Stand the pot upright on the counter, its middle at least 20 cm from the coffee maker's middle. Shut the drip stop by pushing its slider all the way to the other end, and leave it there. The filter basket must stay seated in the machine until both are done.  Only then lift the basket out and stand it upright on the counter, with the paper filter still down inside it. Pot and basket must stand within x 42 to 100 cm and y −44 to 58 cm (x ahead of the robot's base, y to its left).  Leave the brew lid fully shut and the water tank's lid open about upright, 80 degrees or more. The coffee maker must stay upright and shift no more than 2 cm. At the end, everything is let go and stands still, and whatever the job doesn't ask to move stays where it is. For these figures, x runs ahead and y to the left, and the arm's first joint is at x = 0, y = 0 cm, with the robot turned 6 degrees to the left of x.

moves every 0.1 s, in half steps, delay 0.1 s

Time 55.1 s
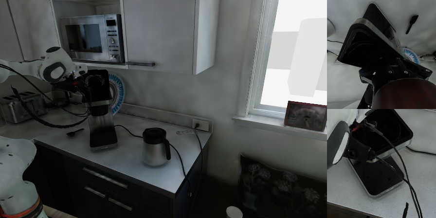C522 R382596538522586546412497547026e314543401

R507502502502498491500
R507500502502498491500
R507500502502498493500
R507500502502498493500
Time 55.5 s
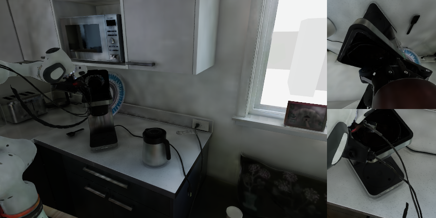C522 R382596538523586546412498548026e313543401

R504500501500498494500
hold
hold
hold
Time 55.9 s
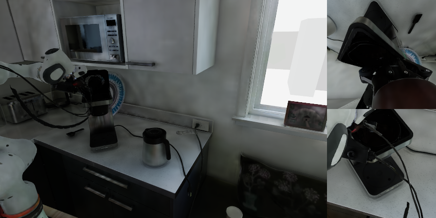C522 R383596538525585547412500547026e313544401

hold
hold
R496498501496500493475
R492498502491500484475
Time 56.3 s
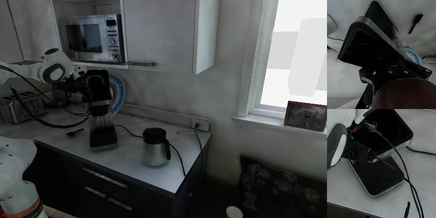C522 R383596538526585546411502546018e312545401

R490498503491500482478
R493496504492502486488
R502494501493506489495
R502494501494506493500
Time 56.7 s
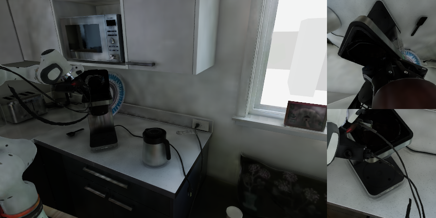C522 R382597538532584544411511544005e310546401

R502488501495506497500
R501482502496506501496
R499478502499506502496
R499472502499506502496
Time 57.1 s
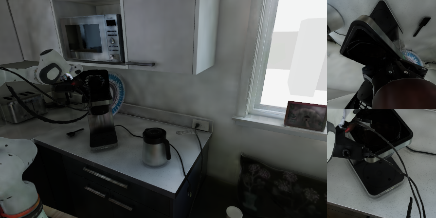C522 R382596538534584543411514544005e309547402

R499468502499506502496
R500468500499506502496
R500464500501506504496
R501464498501506504496
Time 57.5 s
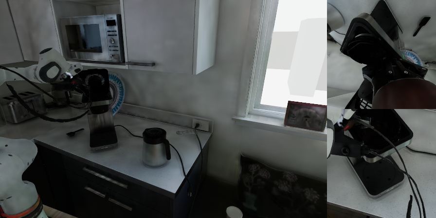C522 R382594539535583543411514544005e309547402

R501464498501506504496
R501464496501506504496
R499464496502506506496
R498466494504506505496
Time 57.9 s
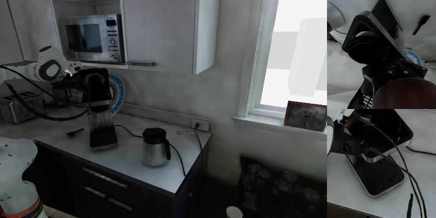C522 R383591539535583544411514544005e309547402

R498466494506510507496
R496464495508512508496
R493464498508512508496
R495464497511516509496
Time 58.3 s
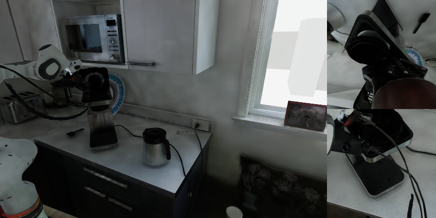C522 R383589539535582544413512547005e309547402

R495464497511518509496
R497466497513522511496
R499470498513524511496
R501474498511526511496
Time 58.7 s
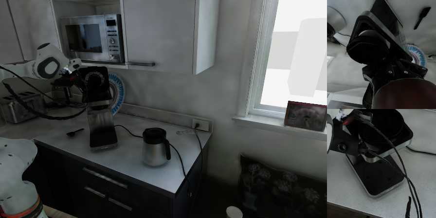C522 R384586538538581545417508555005e307549402

R504476499512526513496
R502478499509520512496
R501482498507514511496
R499486496505510509496
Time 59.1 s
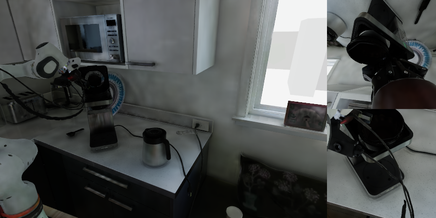C522 R385585539539580546421504561005e306550402

R497488497502508508496
R497490497502508508496
R497490497502508508496
R497490497502506506496
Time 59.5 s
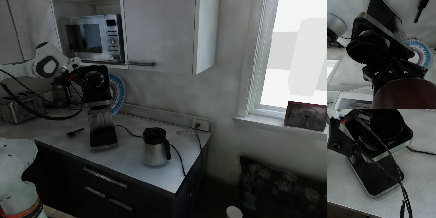C522 R385584539539580545422503562005e306550403

R499494496
R499496496
hold
hold
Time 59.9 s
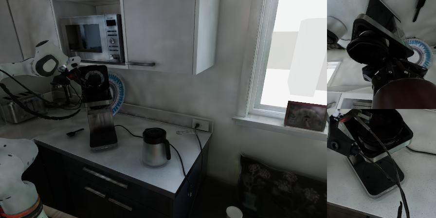C522 R384583538538580545423501564005e305551403

hold
R503496497505502503496
R505492496510504506496
R505492496510504506496
R505490495511504503496
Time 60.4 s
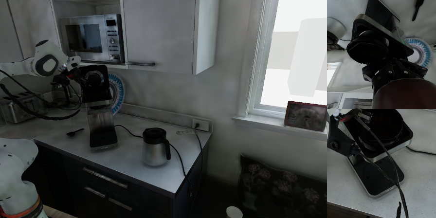C522 R385582538537580547424497565005e305551403

R502490493513502503496
R502490493513500503496
R502490491513500503496
R502488491513498501496
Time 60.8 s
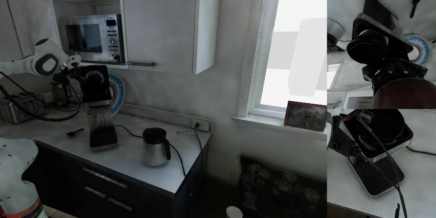C522 R385579538536579550425492566005e305551402

R500490492513496501496
R502494493510496499496
R501500496508496498496
R501504498505496496496
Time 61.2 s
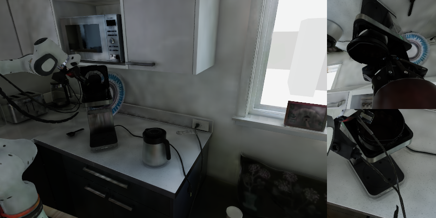C522 R385578537535577553426489566005e305551400

R502506499503496497496
R502506499
R501506498
R502504499
